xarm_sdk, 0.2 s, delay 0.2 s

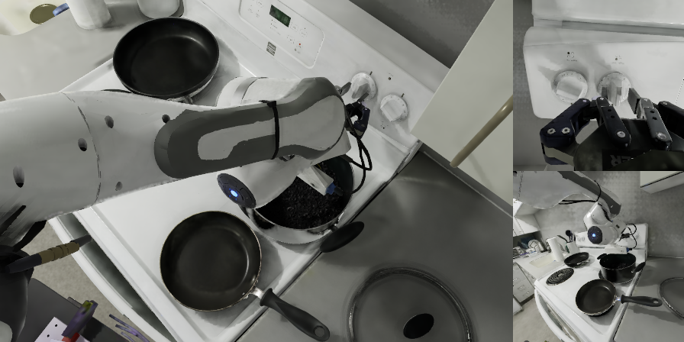R 769 -213 221, 94 -20 -27, 20 98 0, 36. Camera 260 -288 825, 40 23 -89, 49 -87 0
arm.set_servo_cartesian([768.9, -213.4, 221.5, -179.3, 74.1, 169.0])
arm.set_gripper_position(348)

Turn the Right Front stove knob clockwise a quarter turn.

arm.set_servo_cartesian([769.6, -214.4, 221.1, -179.7, 74.3, 168.8])
arm.set_gripper_position(352)
